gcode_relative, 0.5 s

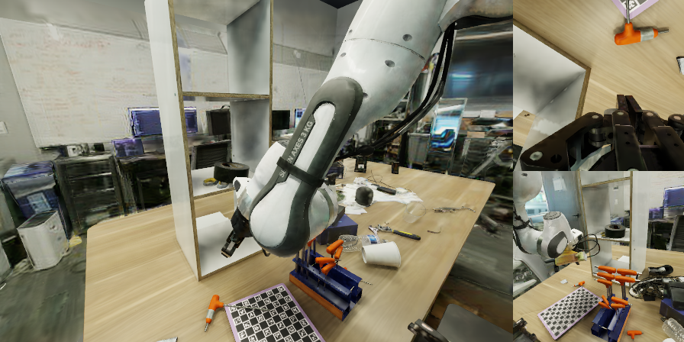R 594 159 203, 47 21 -86, -57 82 -11, 1. Camera 165 367 564, 78 -56 -28, -59 -81 -1

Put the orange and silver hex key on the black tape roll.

G91 G1 X-4.2 Y-0.7 Z-77.5 A3.2 B0.6 C-0.5 S25.4
